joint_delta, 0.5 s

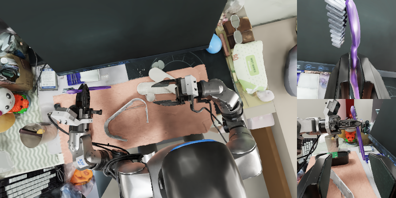R joints -28 -24 3 -40 46 47 42, 213 32 242, 13 99 1, 99 -13 -6, 43. L joints -15 23 60 -41 -53 71 -24, 281 240 232, 96 -28 5, -28 -90 34, 6. Camera 162 64 743, 8 -2 -100, -22 -98 0

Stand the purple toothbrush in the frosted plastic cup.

R500500500500500500500501 L533622606569789468639494
